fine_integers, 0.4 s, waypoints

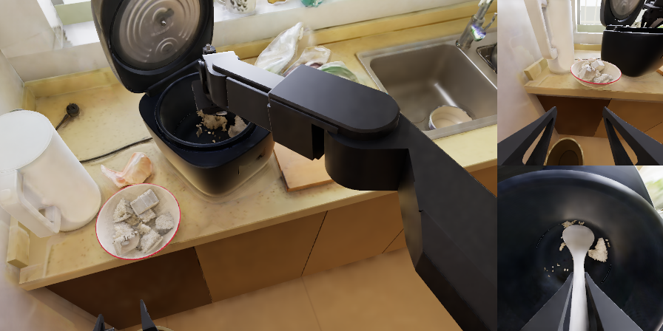R 676 -13 163, 30 3 -95, -1 -100 -3, 16. L 307 253 89, 97 7 -24, 7 -100 0, 71. Camera 113 71 773, 54 -15 -83, -27 -96 0
67614,-1338,16269,-30739,290,-4701,1601,30681,25263,8947,-24385,-819,-19066,7058

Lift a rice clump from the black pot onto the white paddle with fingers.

67165,-1096,15452,-30707,131,-4413,0,30666,25269,8945,-24381,-835,-19066,7042
